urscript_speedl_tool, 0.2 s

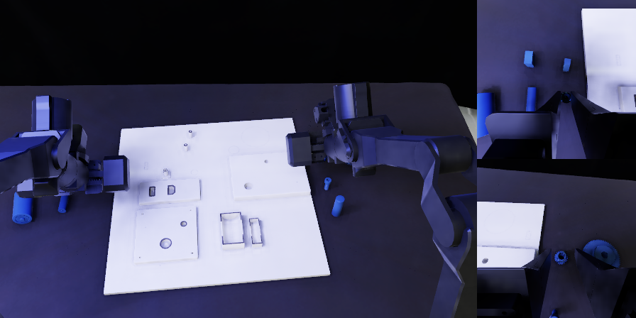R 176 662 602, -10 72 68, 99 0 14, 31. L -286 665 508, -4 87 49, 100 0 8, 10. Camera 713, 0 76 65, 100 0 0

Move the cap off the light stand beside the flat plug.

speedl(in_tool([0.000, 0.000, 0.000, 0.00, 0.00, 0.00]), a=5) # right
rq_move(163) # right
speedl(in_tool([-0.040, -0.004, 0.099, 0.00, -0.01, 0.00]), a=5) # left
rq_move(238) # left
